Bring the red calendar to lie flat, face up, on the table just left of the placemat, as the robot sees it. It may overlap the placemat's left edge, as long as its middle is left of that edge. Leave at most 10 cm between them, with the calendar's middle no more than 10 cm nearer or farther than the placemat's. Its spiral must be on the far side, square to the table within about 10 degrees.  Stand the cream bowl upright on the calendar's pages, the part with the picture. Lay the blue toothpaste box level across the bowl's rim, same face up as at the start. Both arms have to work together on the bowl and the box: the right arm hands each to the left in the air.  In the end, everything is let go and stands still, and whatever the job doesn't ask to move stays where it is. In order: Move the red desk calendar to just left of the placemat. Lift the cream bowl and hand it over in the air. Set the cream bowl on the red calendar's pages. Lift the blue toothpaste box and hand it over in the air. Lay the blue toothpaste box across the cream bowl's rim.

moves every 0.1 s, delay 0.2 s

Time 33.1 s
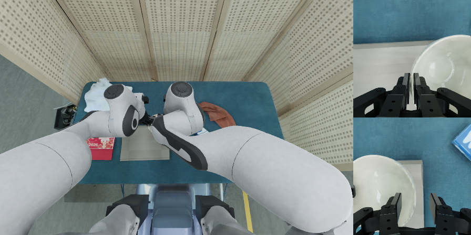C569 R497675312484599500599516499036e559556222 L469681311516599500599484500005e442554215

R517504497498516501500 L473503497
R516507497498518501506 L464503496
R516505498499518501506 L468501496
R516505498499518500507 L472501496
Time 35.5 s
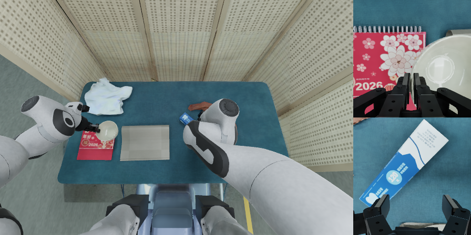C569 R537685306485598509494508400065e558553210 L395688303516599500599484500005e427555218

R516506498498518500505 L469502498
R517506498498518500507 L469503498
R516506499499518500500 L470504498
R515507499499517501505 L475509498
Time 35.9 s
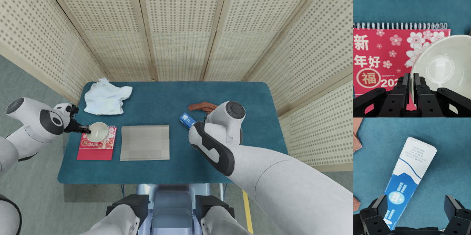C569 R543686305486599509470505405070e559553210 L383689301516599500599484500005e424557221

R516507499498517501500 L479513499
R515508499498517501500 L486520500
R514509500498516500500 L488523501
R508516500499511500500 L492522501
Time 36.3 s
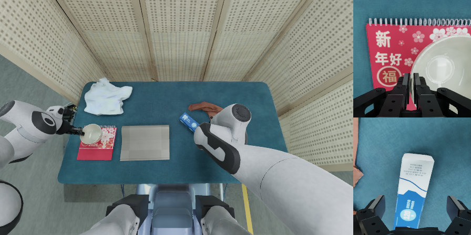C569 R550689305488599510446502416076e560553211 L373692300516599499599484500005e420559225

R504520502500507500500 L495517501
R502516502500504500500 L497509502
R501512502 L499504502
R498509503 L500503502
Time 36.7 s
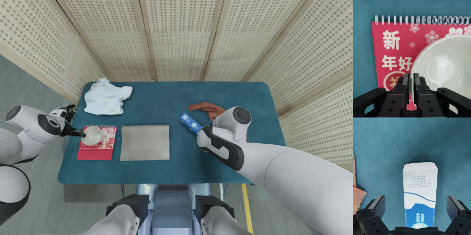C569 R554696304489599510431500427076e565554217 L369702299516599499599484500005e416564231

R497511503 L500503501
R499510502 L500503501
R500507502 L500502501
R498506502 L500502501
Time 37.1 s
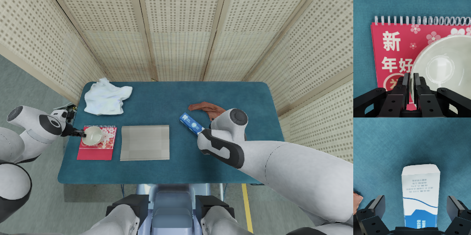C569 R553700305489599510431500428076e568556221 L369703299516599499599484500005e416564232

R498507502 L500502501
R500508503 L500502501
R500505502
R499502502
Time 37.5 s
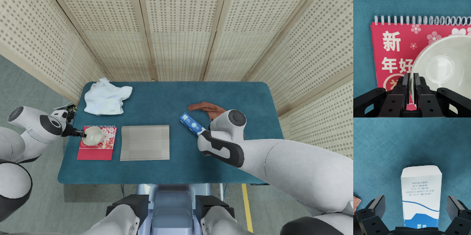C569 R553703305490599510431500428076e569557223 L369704299516599499599484500005e415565232

hold
hold
hold
hold
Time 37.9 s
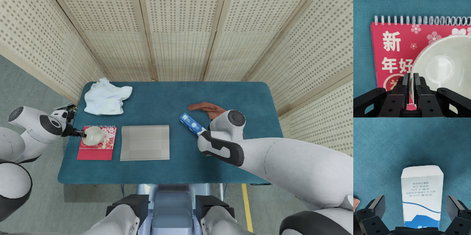C569 R553704305489599510431500428076e570558225 L368704300516599500599484500005e415565232

hold
hold
hold
hold
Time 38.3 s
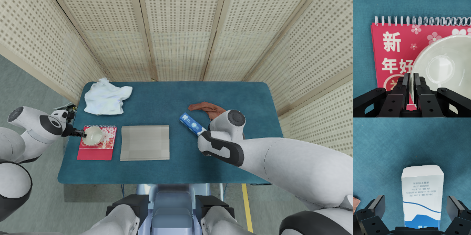C569 R553704306490599510431500428076e570558225 L368704300516599500599484500005e415565232

R495506498500499500500 L500501500500500500529
R491513495500497500500 L500501500500500500529
R491520497 L500500500500500500526
R497521500 L498497499500500500518
R500521503 L499497498500500500509
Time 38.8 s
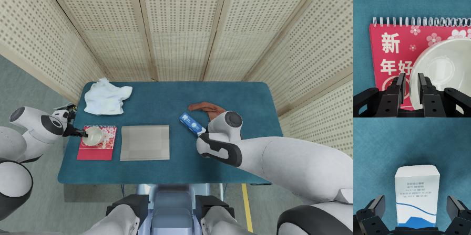C569 R551707304489599509433500426076e570559228 L369705300516599500599484500021e415565233

R498520503 L500499498
R498512503500500500460 L498488499
R500503502500500500460 L496478500
R502498501500500500460 L496474499
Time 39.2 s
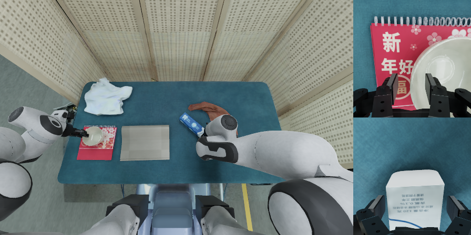C569 R550715305489599509433500426074e571564235 L368704300516599500599484500034e415564232

R501499499500500500460 L499487499
R500499499500500500460 L499494499
R500500499500500500460 L499493500
R500500499500500500460 L497488500
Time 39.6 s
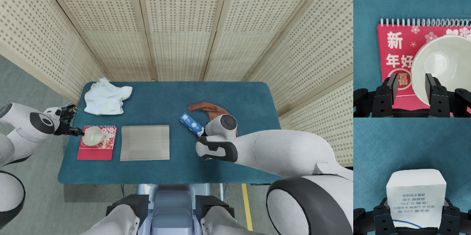C569 R550715305489599510433500426049e571564236 L367696300516599500599484500034e417562228

R500500499500500500460 L498489499
L499493499
L499494500
L499492500
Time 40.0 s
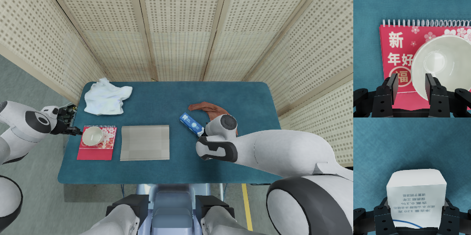C569 R550715305489599510433500426048e571564236 L367692300516599500599484500034e418561226

L499491500
L499495499
hold
hold
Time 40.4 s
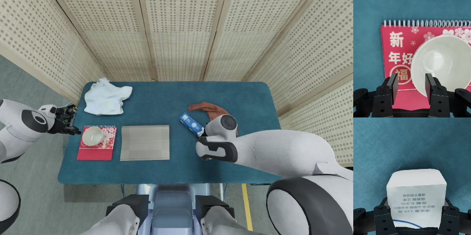C569 R550715305489599510433500426048e571564236 L366689300516599500599484500034e418560225

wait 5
R500485500 L512498500501505500500
R500470500 L523495501502510499500
R501468502 L524495500502508499500
R498471502 L523494499503508500506
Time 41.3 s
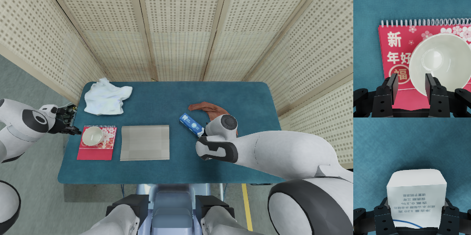C569 R550713305489599509433499426048e571563233 L369689300516599499599484495034e419559224

R494474501500499501490 L526495498503512500506
R491473503501496500490 L535493500503514499506
R488478502501494500490 L534492500503513499500
R483490501501494500490 L531493499504513499505
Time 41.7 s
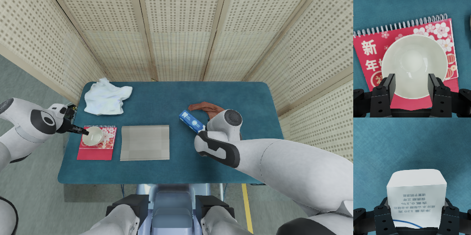C569 R549702304489599509433499426048e568557224 L378687300517599500597483481040e422557220

R483494502501493500490 L532494498504513499500
R482493503501493500490 L534494500504513499505
R481492503500493500490 L533494500503513499500
R482492503500493500490 L532493500503513499505
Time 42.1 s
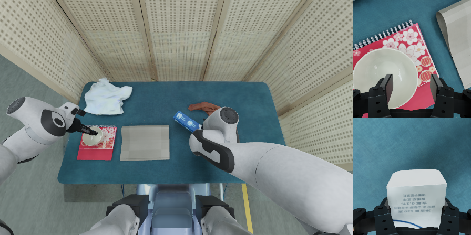C569 R542697304489599508442500418048e563555218 L394684300518598501589484458047e427554214

R482492503501493500490 L532493499504513499500
R482493503501493500490 L533493499504513499506
R482493502501493500490 L533493499503513499500
R482492503501493500490 L533493500503513499505
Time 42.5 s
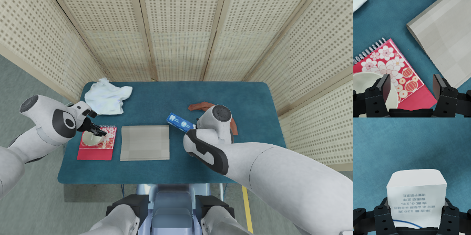C569 R535695303488599506451499413048e562555218 L406681301519598501580485442052e431553210

R481492503501493501490 L532493500503513499500
R481492503501493501490 L532493499503513499506
R481492503501493500490 L532493499503513498500
R482492503501493500490 L533493500504513498505
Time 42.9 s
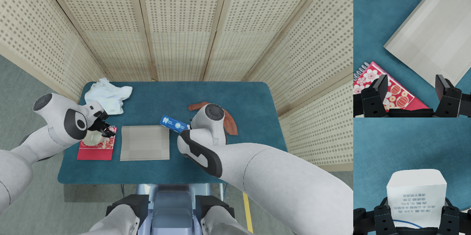C569 R527692303487599505462500407048e560554217 L421678301521598501565487425059e434551205

R481492503500493500490 L532494499504513499500
R482493503500493500490 L532494499503513499506
R481493503501492500490 L533493499503513499500
R481494503501492500490 L532493500503513499505
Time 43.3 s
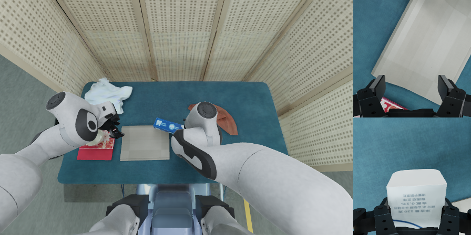C569 R519690302486599503473499404048e558554217 L435675301522597501548490413065e437551202

R481493503501493500490 L532493500503513499500
R481493504500493501490 L532494499503513498506
R481493503500493501490 L532493500503513498500
R488496503500496500490 L518495500502507499500
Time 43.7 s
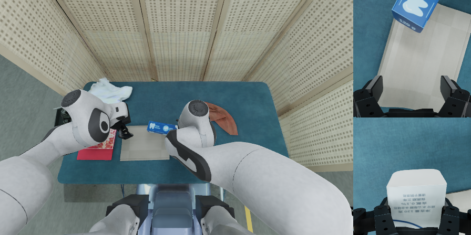C569 R512688301486599502485500401048e557555217 L449673302523597501529494404071e438551200

R489495504501497500490 L516496500502506499500
R489496503501496500490 L516496499502508499500
R487495504501496501490 L522495499502508499500
R492496504 L513496500501504500500
